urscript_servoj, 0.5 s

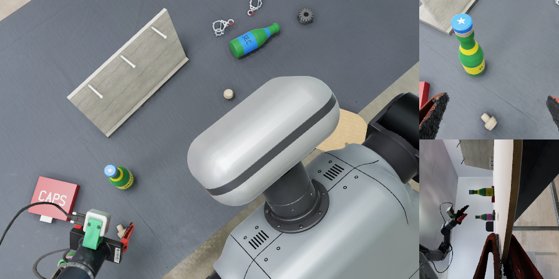R joints -69 114 -87 -47 84 56, 4 -327 32, 71 70 -1, -1 -1 -100, 3. L joints -16 83 -26 30 32 -8, 251 266 189, 39 -58 -71, -83 -56 0, 84. Camera 90 121 1064, 18 -15 -97, -64 -76 0
servoj([-1.2001, 1.9945, -1.5158, -0.8201, 1.4704, 0.9728]) # right
rq_move(247) # right
servoj([-0.2774, 1.4538, -0.4540, 0.5152, 0.5524, -0.1414]) # left
rq_move(0) # left

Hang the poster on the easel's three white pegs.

servoj([-1.2056, 1.9442, -1.3931, -0.8236, 1.4679, 0.4989]) # right
rq_move(255) # right
servoj([-0.2802, 1.4538, -0.4562, 0.5100, 0.5516, -0.1412]) # left
